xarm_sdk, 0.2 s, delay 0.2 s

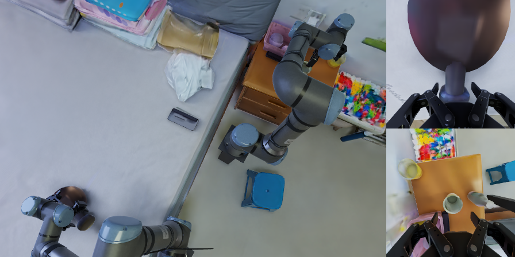R -113 -914 161, 0 0 -100, 0 100 0, 87. L 491 411 54, -33 7 -94, -13 -99 -3, 88. Camera 71 23 1341, 14 -22 -97, -86 -52 0
right.set_servo_cartesian([-113.1, -913.8, 161.3, -179.8, 0.1, 179.9])
right.set_gripper_position(846)
left.set_servo_cartesian([490.5, 411.4, 54.2, -178.2, 19.7, -6.6])
left.set_gripper_position(850)

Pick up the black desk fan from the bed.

right.set_gripper_position(850)
left.set_servo_cartesian([487.0, 412.4, 48.4, -178.3, 19.9, -6.6])
